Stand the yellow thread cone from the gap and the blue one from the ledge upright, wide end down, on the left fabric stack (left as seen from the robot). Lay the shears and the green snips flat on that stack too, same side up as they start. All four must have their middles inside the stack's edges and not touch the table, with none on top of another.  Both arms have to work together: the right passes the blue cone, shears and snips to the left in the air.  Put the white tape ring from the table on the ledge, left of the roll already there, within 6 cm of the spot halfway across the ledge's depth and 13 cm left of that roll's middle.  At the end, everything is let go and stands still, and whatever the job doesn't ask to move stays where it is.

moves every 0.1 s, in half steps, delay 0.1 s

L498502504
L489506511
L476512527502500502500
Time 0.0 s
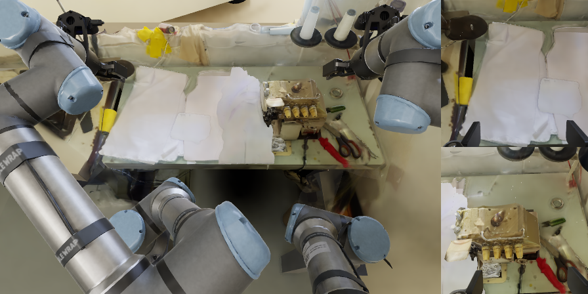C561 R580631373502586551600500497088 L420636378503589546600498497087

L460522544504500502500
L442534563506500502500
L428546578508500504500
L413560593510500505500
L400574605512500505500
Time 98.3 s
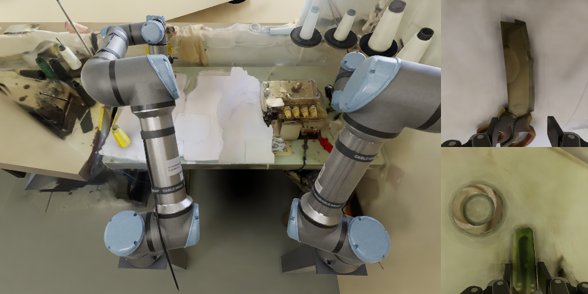C561 R624734428518597516555503416032 L429728438496582443600500493054

hold
hold
R500502500
R500506500
R500508500
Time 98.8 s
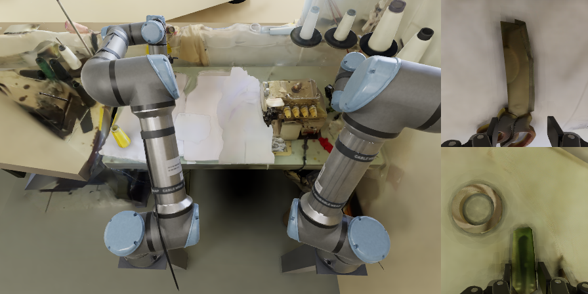C561 R624734428518597516555503416032 L429728438496582443600500493054

R500508500500500500468
R500506500500500500468
R500504500500500500468
hold
R500502500500500500474
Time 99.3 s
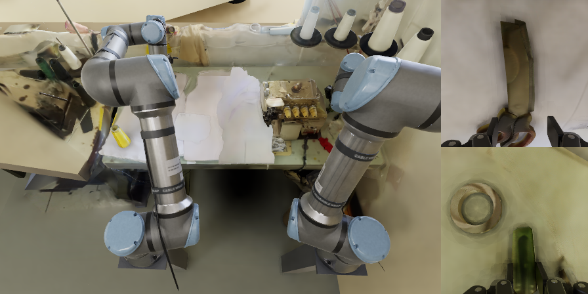C561 R624735428519597516555503416027 L429728438496582443600500493054

R500502500500500500474
R500502500500500500474
hold
hold
hold
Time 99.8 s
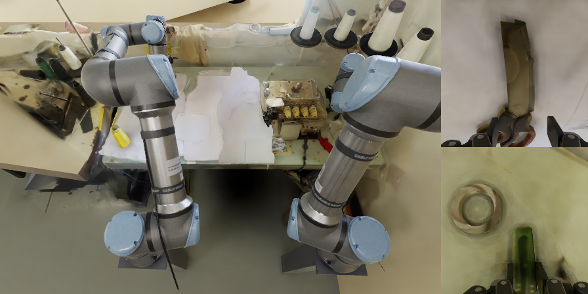C561 R624735428519597516555503416027 L429728438496582443600500493054

hold
R496490498
R494478496
R494472496
R494472498
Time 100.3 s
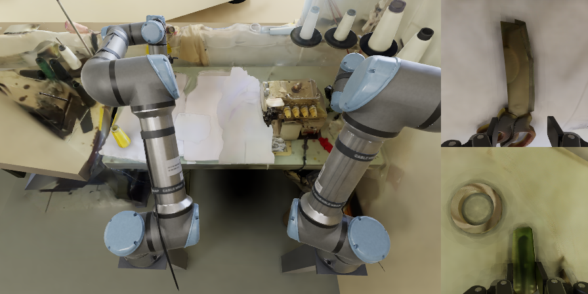C561 R624735428519597516555503416027 L429728438496582443600500493054

R498478500
R498484500
R500488502
R500492502
R500494502
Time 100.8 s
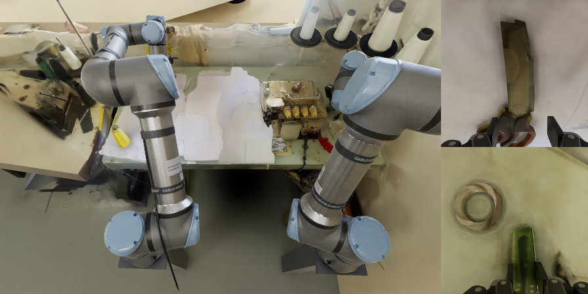C561 R624732427518597515555503416027 L429728438496582443600500493054

R502494502
R502496502
hold
hold
hold
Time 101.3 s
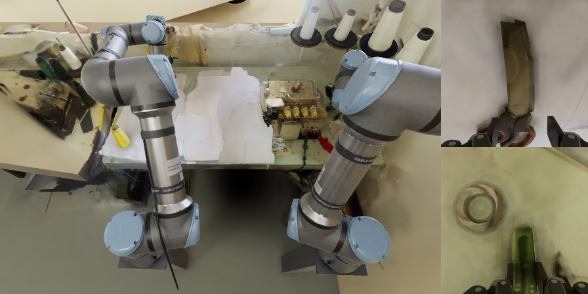C561 R624732427519597516555503416027 L429728438496582443600500493054

hold
hold
hold
hold
hold
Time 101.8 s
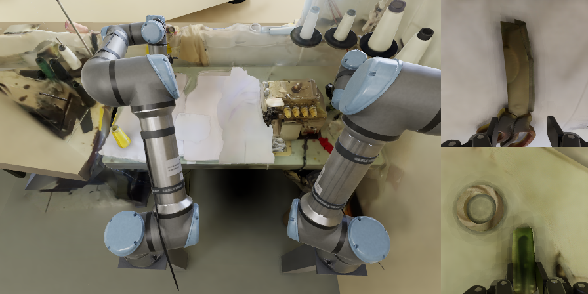C561 R624732428519597516555503416027 L429728438496582443600500493054

hold
hold
hold
hold
hold
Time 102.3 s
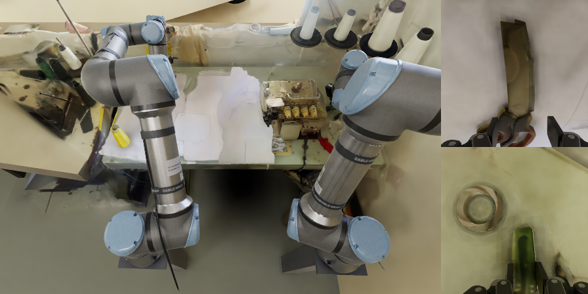C561 R624732428519597516555503416027 L429728438496582443600500493054

hold
hold
hold
hold
hold
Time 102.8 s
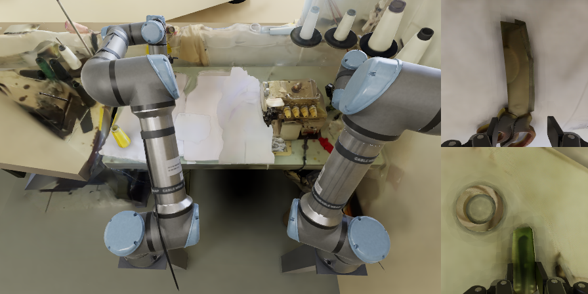C561 R624732428519597516555503416027 L429728438496582443600500493054

hold
hold
hold
hold
hold
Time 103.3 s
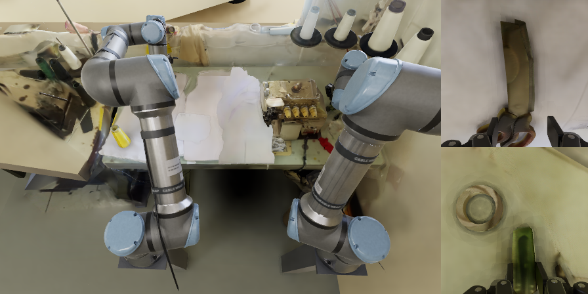C561 R624732427519597516555503416027 L429728438496582443600500493054

hold
hold
hold
hold
hold
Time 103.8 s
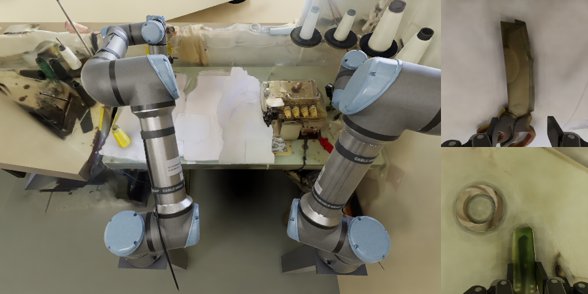C561 R624732427519597516555503416027 L429728438496582443600500493054

hold
hold
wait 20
L508486496500494500500
L529450484502484500500
L562396463504466498500
